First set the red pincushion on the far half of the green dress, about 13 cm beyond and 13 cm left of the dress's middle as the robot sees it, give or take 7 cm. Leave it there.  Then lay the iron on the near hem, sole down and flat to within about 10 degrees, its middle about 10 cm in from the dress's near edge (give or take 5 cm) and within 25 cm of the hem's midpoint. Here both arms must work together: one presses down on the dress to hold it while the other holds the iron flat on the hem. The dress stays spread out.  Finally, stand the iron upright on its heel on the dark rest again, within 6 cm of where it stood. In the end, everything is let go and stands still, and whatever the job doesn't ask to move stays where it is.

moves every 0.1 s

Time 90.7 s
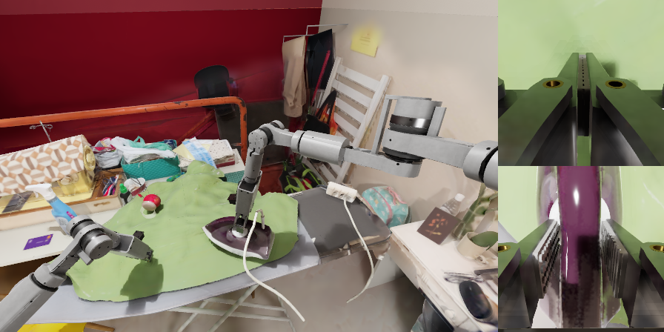C535 R493649380487599506530498595029e565553336 L418672368508592538598500481000e379625278 E500536

R490505495498498496490
R495506497
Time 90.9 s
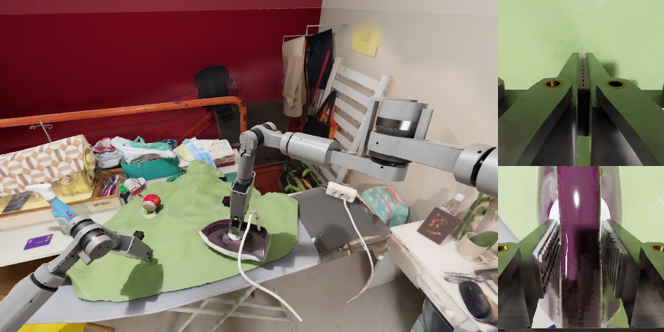C535 R491650378488599504528499596029e559553333 L418672368508592538598500481000e379625278 E500536

R498507498
R500506499499500499490
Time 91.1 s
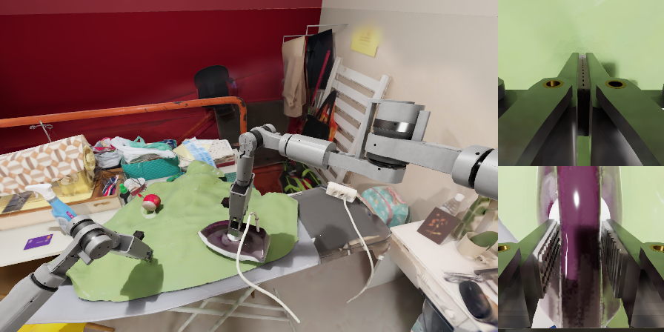C535 R490651378488599504528499596029e558554333 L418672368508592538598500481000e379625278 E500536

R500505499e490502495
R499505499
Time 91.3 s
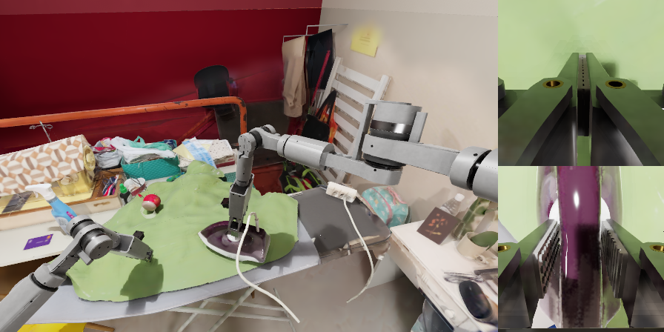C535 R490651378489599504528499596029e556554332 L418672368508592538598500481000e379625278 E500536

R501506499
R501506499
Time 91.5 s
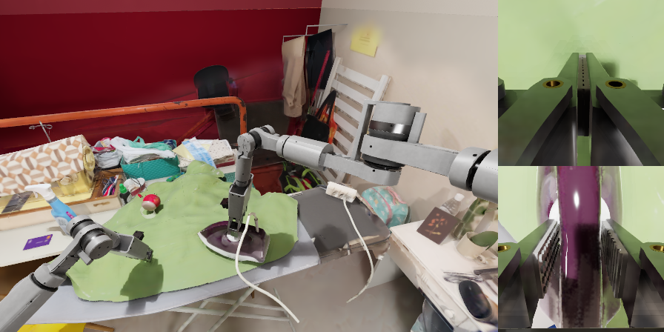C535 R490652378489599504528499596029e556554332 L418672368508592538598500481000e379625278 E500536

R500504500e492501496
R501502499e493501496
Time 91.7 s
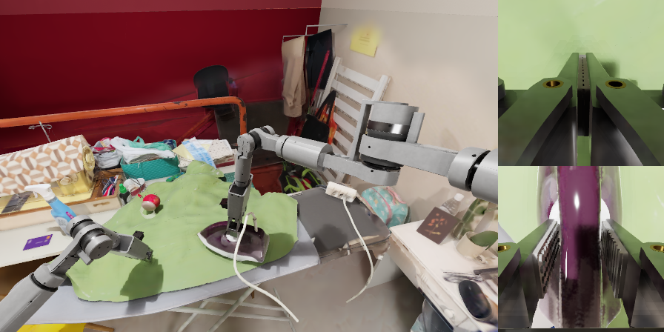C535 R489652379488599504528499596029e555554331 L418672368508592538598500481000e379625278 E500536

R502502499
R502502500e495503497
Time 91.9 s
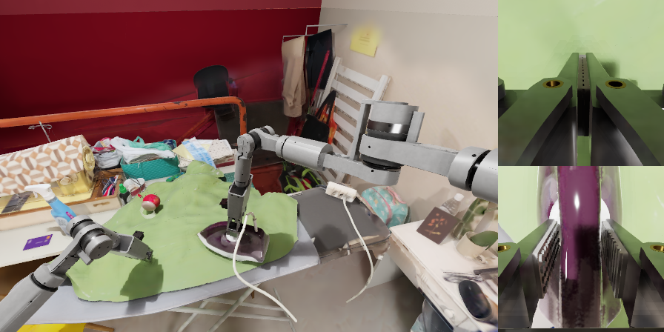C535 R489652379488599505528499596029e555553331 L418672368508592538598500481000e379625278 E500536

Re495503497
Re495502497
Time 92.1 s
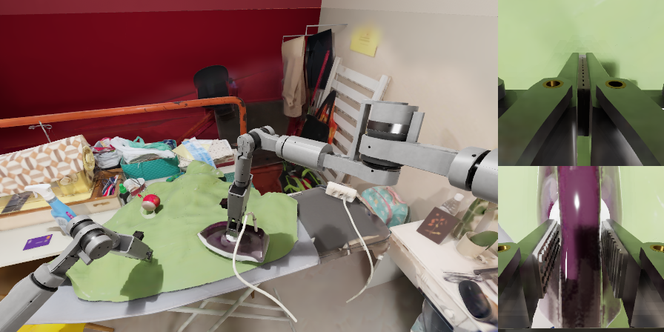C535 R489652379488599504528499596029e555553331 L418672368508592538598500481000e379625278 E500536

Re495502497
Re495503497
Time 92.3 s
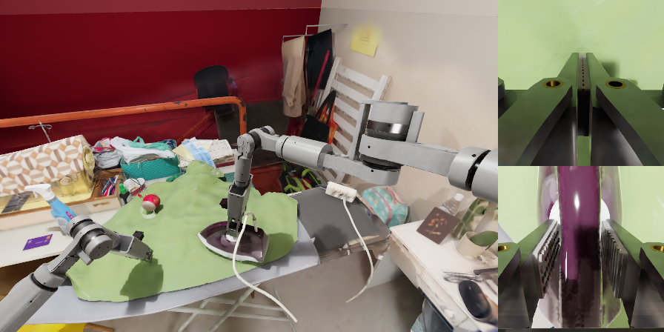C535 R489652379488599504528499596029e555553331 L418672368508592538598500481000e379625278 E500536

Re495503497
R501501499e494499497
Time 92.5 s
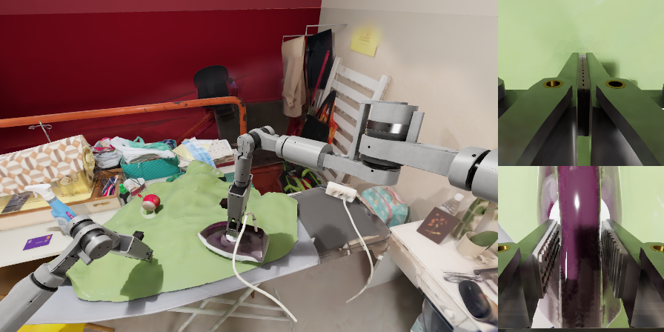C535 R489652379488599504528499596029e555553331 L418672368508592538598500481000e379625278 E500536

Re494499497
R503501500e495502497
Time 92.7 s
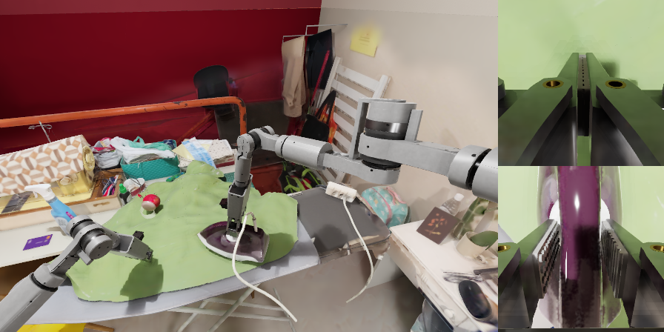C535 R489652379488599505528499596029e554552331 L418672368508592538598500481000e379625278 E500536

R502502500e496503497
R502502500e495503497
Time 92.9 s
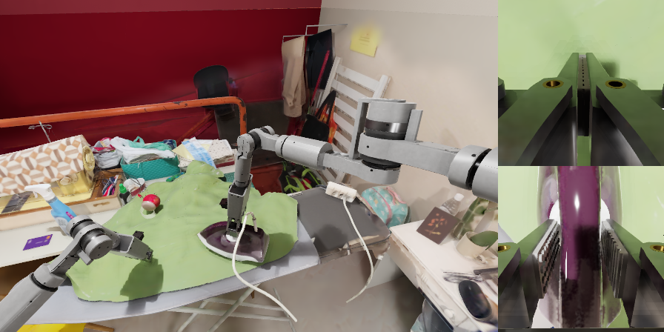C535 R489652379488599504528499596029e554552331 L418672368508592538598500481000e379625278 E500536

R502501499
R502501499e496503497
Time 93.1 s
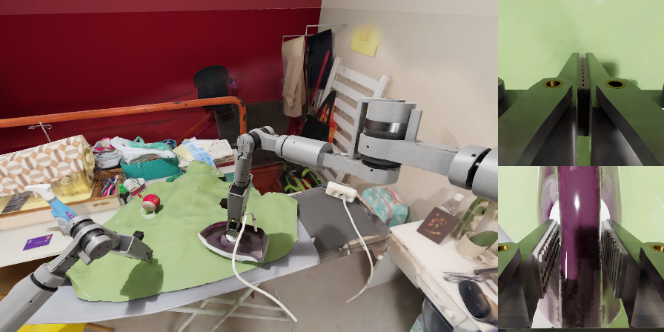C535 R489652379488599505528499596029e554552331 L418672368508592538598500481000e379625278 E500536

R502501499e496503497
R502502500e495503497
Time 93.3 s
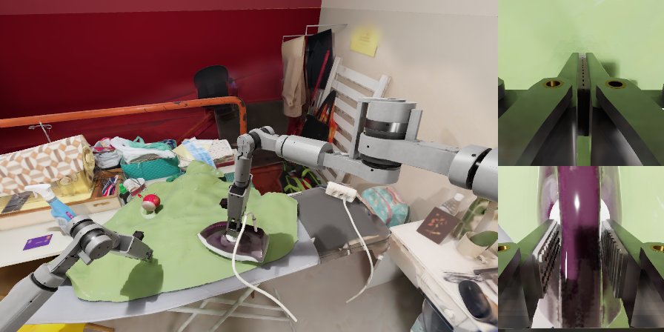C535 R489652379488599505528499596029e555552331 L418672368508592538598500481000e379625278 E500536

R502502500e495504497
Re496503497
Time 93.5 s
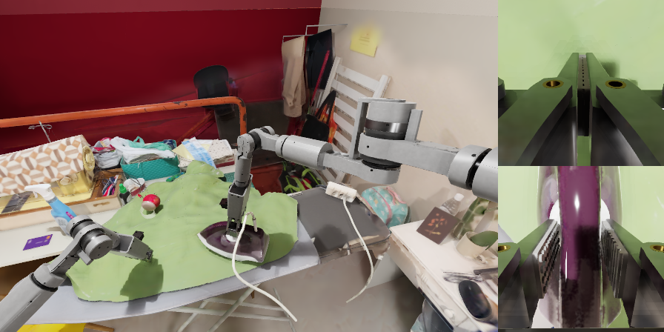C535 R489652379488599504528499596029e554552331 L418672368508592538598500481000e379625278 E500536

Re495503497
R502501499e495503497
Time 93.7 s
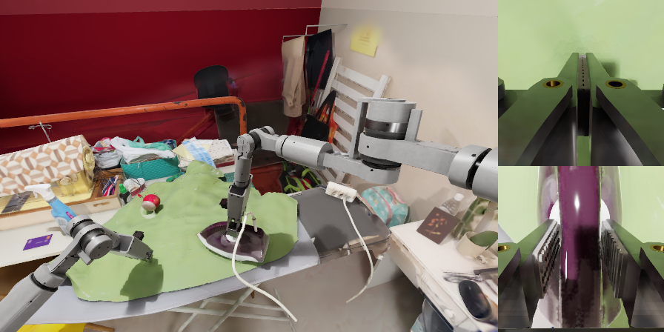C535 R489652379488599505528499596029e555552331 L418672368508592538598500481000e379625278 E500536

Re495503497
R502502500e495504497
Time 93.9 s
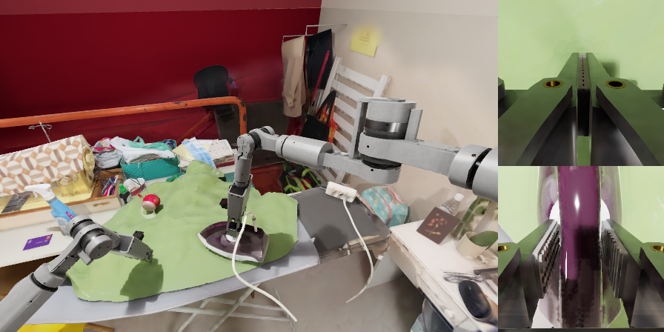C535 R489652379488599505528499596029e555552331 L418672368508592538598500481000e379625278 E500536

R502501500e495504497
R501501499e496503497
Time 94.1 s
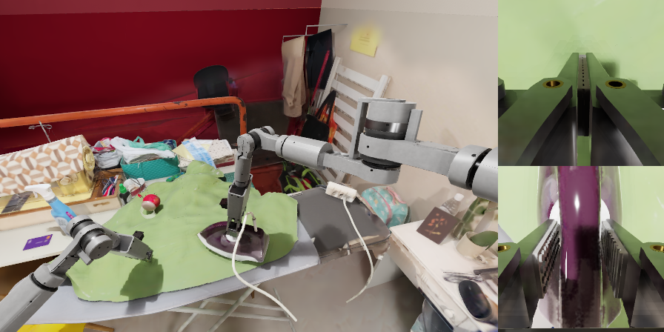C535 R489652379488599505528499596029e554552331 L418672368508592538598500481000e379625278 E500536

R501501499e495503497
R504490500e513496507
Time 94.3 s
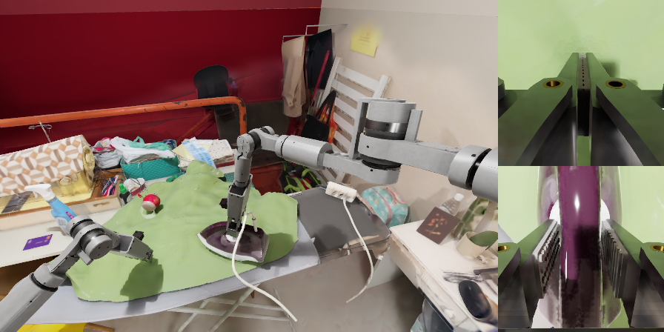C535 R489652378488599504528499596029e556552332 L418672368508592538598500481000e379625278 E500536

R507477501501501502490e528492515
R514477504503503507490e557492525 L498487498
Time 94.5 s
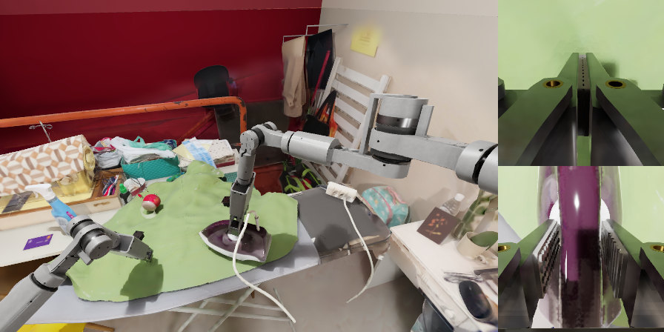C535 R491648378485599505530499596029e563551335 L418671367507592538598500481000e379625278 E500536

R522482509505503509490 L497473496
R529487510506505512490 L498469497500500500519
